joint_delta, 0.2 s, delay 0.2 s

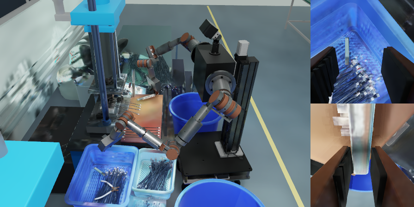R joints -47 53 45 -113 69 120 48, 294 -319 36, -19 -9 -98, 40 -91 1, 17. L joints -127 -71 106 -87 -39 88 16, 659 345 90, 35 -37 -86, -73 -69 0, 39. Camera 492 1561 1219, -8 -82 -56, -99 10 0

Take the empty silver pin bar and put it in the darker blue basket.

R627620425604504528401483 L561497506352443551525501
